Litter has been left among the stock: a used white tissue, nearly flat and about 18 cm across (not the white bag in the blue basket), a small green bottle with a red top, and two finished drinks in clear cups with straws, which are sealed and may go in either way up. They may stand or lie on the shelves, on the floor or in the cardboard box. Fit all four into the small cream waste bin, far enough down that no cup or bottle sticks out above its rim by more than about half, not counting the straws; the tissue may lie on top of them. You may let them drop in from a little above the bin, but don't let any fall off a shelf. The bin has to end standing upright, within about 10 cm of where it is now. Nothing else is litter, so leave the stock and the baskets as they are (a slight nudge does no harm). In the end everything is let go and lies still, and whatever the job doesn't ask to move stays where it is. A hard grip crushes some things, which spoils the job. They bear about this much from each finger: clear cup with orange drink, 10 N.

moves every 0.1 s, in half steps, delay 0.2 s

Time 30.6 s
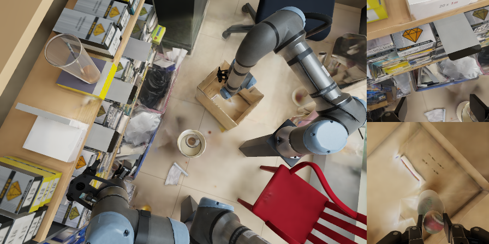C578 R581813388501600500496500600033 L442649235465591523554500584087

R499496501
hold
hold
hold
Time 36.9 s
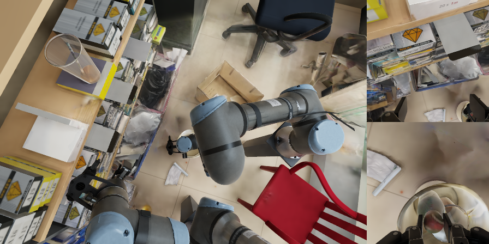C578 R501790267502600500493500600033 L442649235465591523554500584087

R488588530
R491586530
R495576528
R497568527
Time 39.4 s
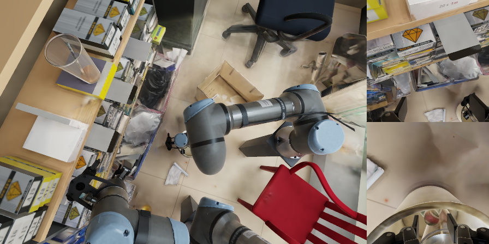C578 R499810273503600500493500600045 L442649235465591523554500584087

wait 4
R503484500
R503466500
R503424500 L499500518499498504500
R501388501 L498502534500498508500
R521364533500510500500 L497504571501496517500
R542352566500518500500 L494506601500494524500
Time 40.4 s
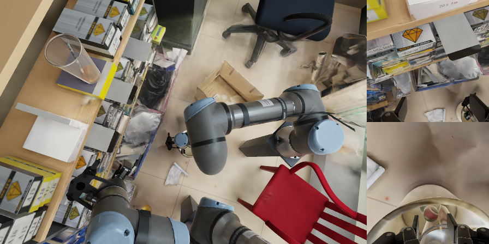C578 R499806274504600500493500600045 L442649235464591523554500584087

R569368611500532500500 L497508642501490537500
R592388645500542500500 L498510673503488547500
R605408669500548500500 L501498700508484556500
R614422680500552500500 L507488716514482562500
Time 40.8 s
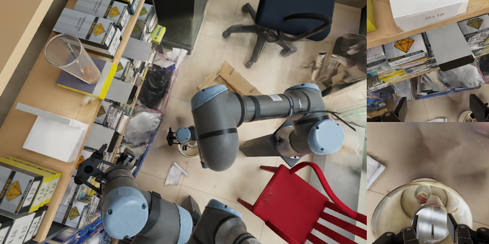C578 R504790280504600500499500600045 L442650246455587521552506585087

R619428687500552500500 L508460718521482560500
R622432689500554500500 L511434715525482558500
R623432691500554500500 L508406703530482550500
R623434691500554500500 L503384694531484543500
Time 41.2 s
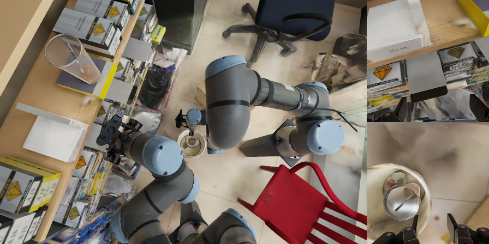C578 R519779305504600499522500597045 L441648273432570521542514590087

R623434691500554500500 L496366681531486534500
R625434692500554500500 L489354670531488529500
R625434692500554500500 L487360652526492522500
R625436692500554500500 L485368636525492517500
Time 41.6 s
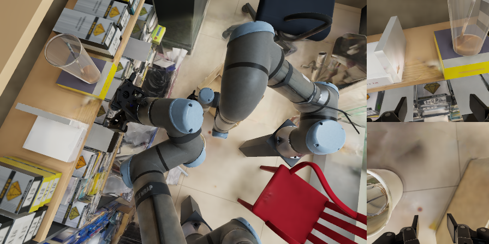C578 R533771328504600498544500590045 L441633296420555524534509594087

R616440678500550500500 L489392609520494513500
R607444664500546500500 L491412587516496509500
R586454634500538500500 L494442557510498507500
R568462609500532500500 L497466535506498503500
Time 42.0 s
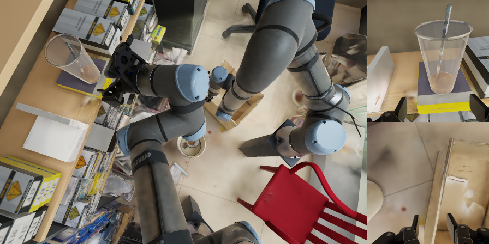C578 R548764350504600497562500578045 L439618312415546526531502595087

R547474573501520501500 L498482520
R527482547501512501500 L499492510
R514490526501506501500 L500498506
R506494514
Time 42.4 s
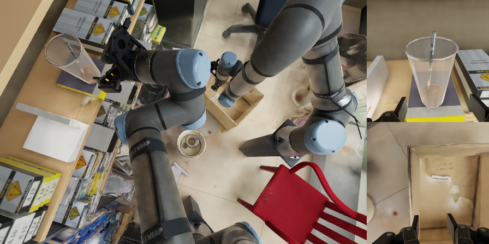C578 R555760361504600497571500571045 L438614316414544527530500595087

R502496507
R499496504
R497498503
hold
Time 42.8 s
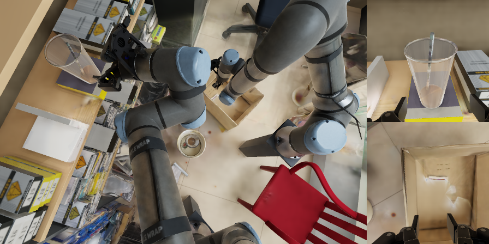C578 R557760363503600497572499569045 L438614316414544527530500595087

hold
hold
hold
hold
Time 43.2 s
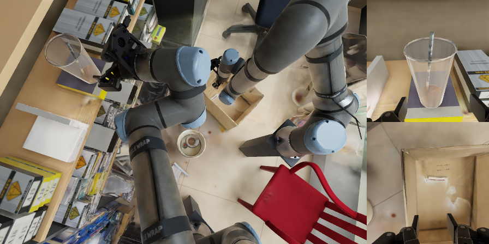C578 R557759364503600498572500569045 L438614316414544527530500595087

L489506500
L477512504
L455528507
L435540511
L420548516
L407552518
L409544519
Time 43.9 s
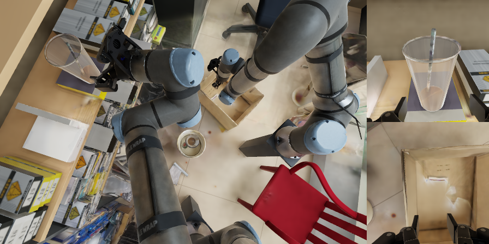C578 R556759364503600498572500569045 L434616317415544527530500595087

L413534520
L424524520
L434514518
L452508513
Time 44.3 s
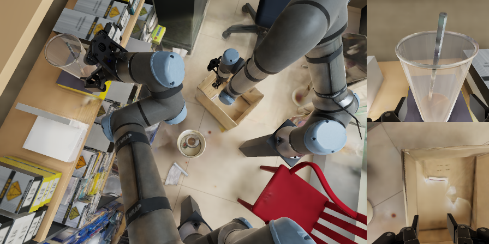C578 R556759364503600498572500569045 L422622320415545527530500595087

L469504510
L482502505499500499487
L492500503499500499487
L496500502499500499487
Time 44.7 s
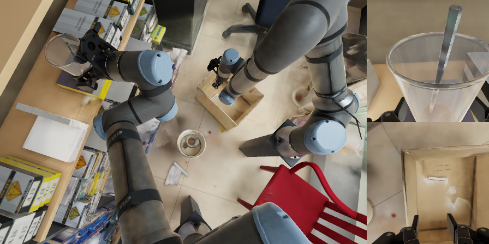C578 R556759364503600498572500569045 L417623321415545527530500595087

hold
hold
hold
hold
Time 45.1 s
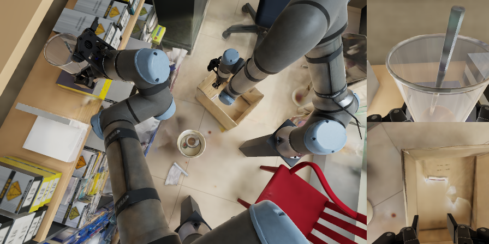C578 R557759364503600498572500569045 L416623321415545526530501595075

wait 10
L501486499
L504474498
L507462498
L508452497
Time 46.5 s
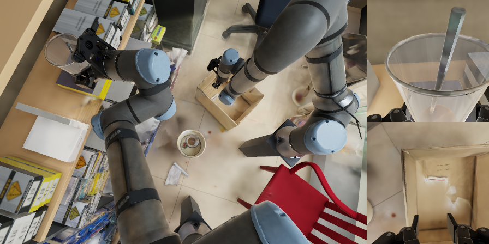C578 R557759364503600498572500569045 L417623321415545526530501595075

L507462498
L504472498
L503484500
L501490501
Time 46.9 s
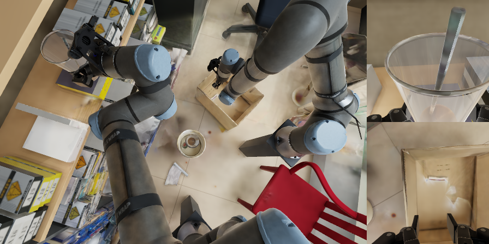C578 R557759364503600498572500569045 L418618321415545526530501595075

L501494501
hold
hold
hold
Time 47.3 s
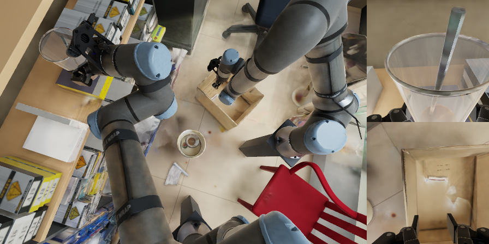C578 R557759364503600498572500569045 L418617321415545526530501595075

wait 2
L517502494
L532502489
L571500476
L602500466
L643510452
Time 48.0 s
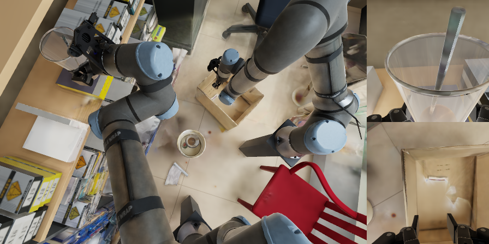C578 R557759364503600498572500569045 L419617321415545526530501595075

L672522441
L676562437
L673600434499500499500
L650642438496500499500
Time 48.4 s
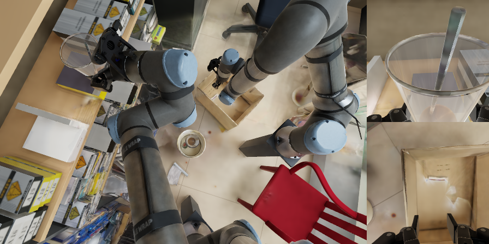C578 R557759364503600498572500569045 L438618315415545526530501595075

L631670441
L612690443494498497500
L603706445493498496500
L597712445493498496500
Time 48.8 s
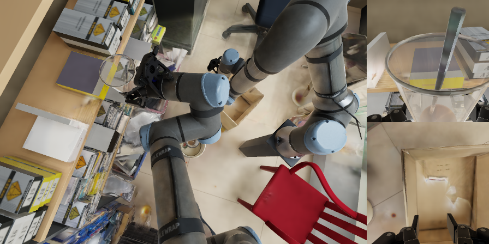C578 R557759364503600498572500569045 L455635308415546526530501595075

L593714444493500496500
L590716441493500496500
L588716440493502496500
L585716437493504496500
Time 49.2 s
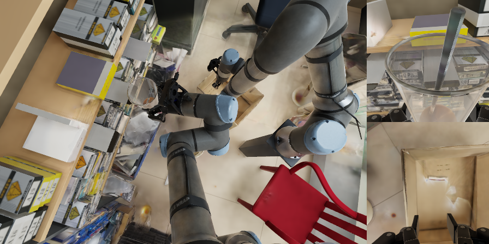C578 R557759364503600498572500569045 L466657303416548524529503596075

L582718435491504495500
L579718432491506495500
L577718429491506495500
L574718426491508495500
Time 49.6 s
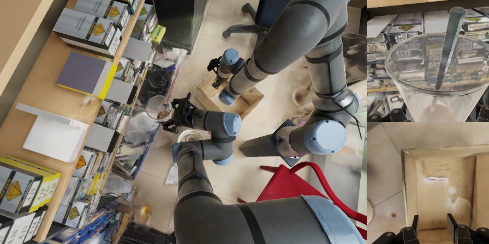C578 R557759364503600498572500569045 L476682296417550524531505595075

L571718424493510493500
L569718422493512493500
L568718421493512493500
L568718421493514493500
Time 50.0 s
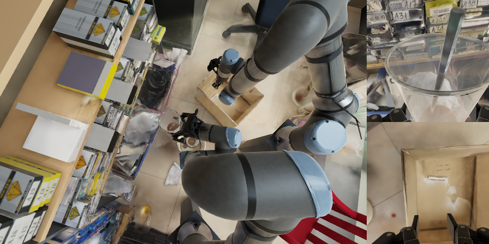C578 R557759364503600498572500569045 L485708288419552525534507594075

L568718421493514493500
L569718422493514493500
L571718424494514492500
L572716425494514492500
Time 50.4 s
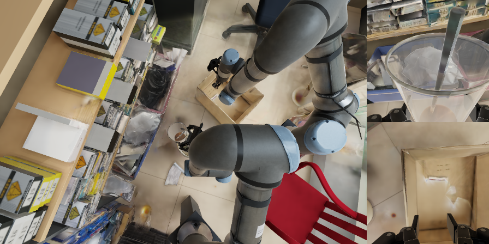C578 R557759364503600498572500569045 L494737278422556528540509591075

L572716428494512492500
L561704440494510495500
L552692450496508496500
L535660465497506497500
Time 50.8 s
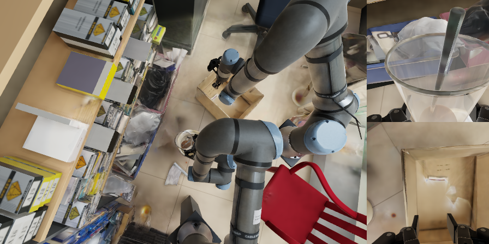C578 R557759364503600498572500569045 L503763270425559531545510589075

L522630477
L512588484
L505556488
L503530491
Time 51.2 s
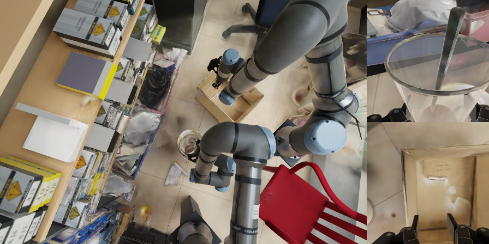C578 R557759364503600498572500569045 L507780267427560532547510588075

L500516494
L500508494
L500506497
L500504497
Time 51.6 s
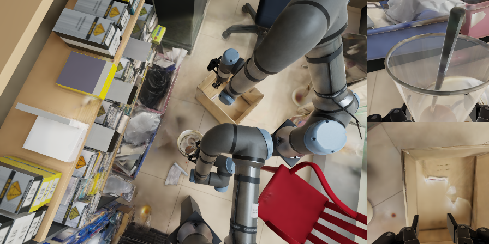C578 R557759364503600498572500569045 L507784266427560533547510588075

hold
hold
hold
hold
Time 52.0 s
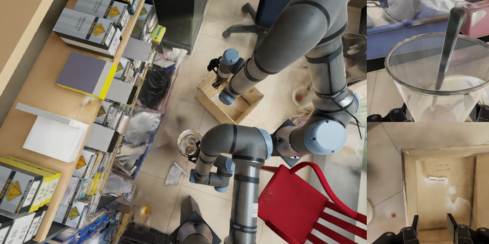C578 R557759364503600498572500569045 L507785266427560532547510588075

hold
L498512496
L498524493
L495540490499500499500
L497550489
L497554492
L498556493
L498554496
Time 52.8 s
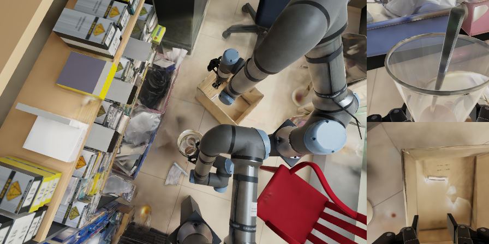C578 R557759364503600498572500569045 L507789264427561532547511587075

L500554497
L500540500506498503500
L500528500510496504500
L501516501514496505500
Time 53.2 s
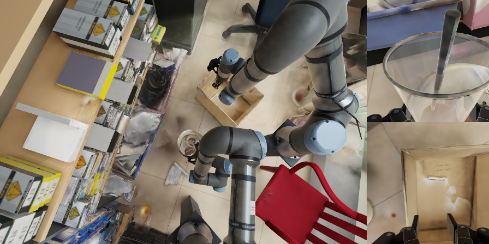C578 R557759364503600498572500569045 L507796264427561532547510587075

L501506501517496505500
L501502501514496505500
L501500501510498504500
L501500501506498503500
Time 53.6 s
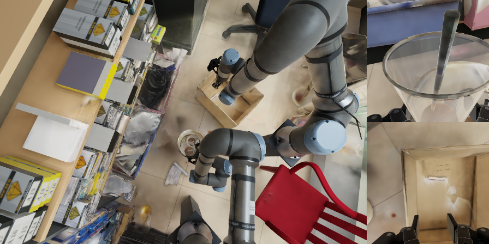C578 R557759364503600498572500569045 L507798264426558534546507589075

hold
hold
hold
hold
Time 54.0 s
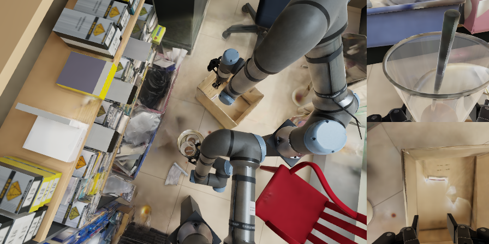C578 R557759364503600498572500569045 L507798264425556535545505589075

hold
hold
L500498494493500499500
L500498492487502499500
L501500493483502501500
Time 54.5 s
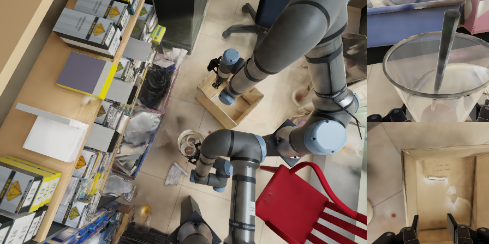C578 R557759364503600498572500569045 L507798264425556535545505589075

L503500497483502501500
L503506500487502502500
L501512501492500500500
L502514504
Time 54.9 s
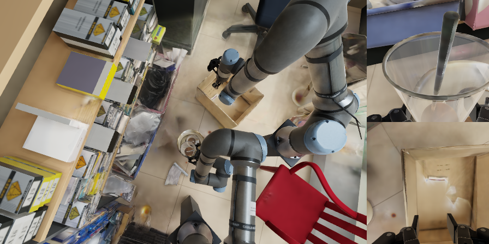C578 R557759364503600498572500569045 L507799263425558532545510589075

L502516507
L500512508
L500508508503500500500
L500506506
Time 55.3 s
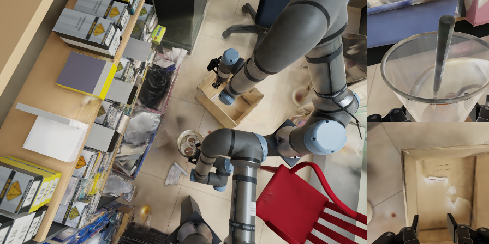C578 R557759364503600498572500569045 L507800263425558531545513588075

L499502504
hold
hold
hold
